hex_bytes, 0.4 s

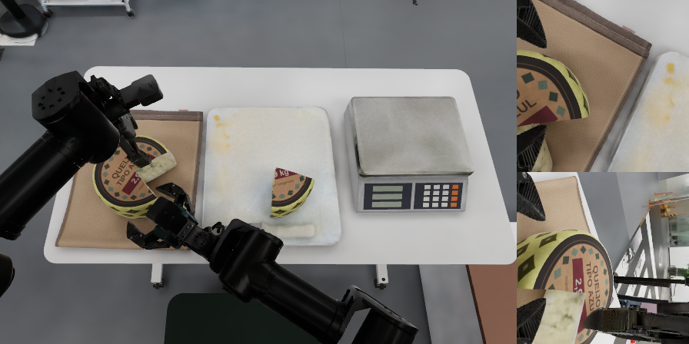R -278 790 234, -76 41 50, 55 0 83, 95. L -277 774 376, 15 98 9, 44 2 -90, 94. Camera 866, 1 93 37, 100 -1 0

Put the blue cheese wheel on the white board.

7D38028C27FF8027FA0007C78108EA7F47F87FE020
